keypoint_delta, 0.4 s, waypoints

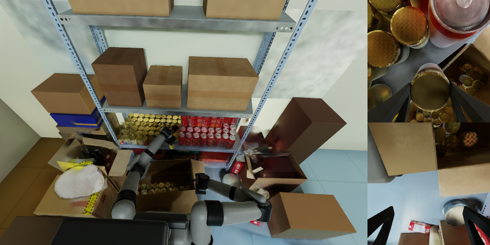R 132 1048 403, 1 100 1, 4 -1 100, 89. L -76 946 713, 24 93 28, 77 0 -64, 49. Camera 1038, 1 72 70, 100 -2 0

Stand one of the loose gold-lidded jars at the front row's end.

L500501504486499512515499487
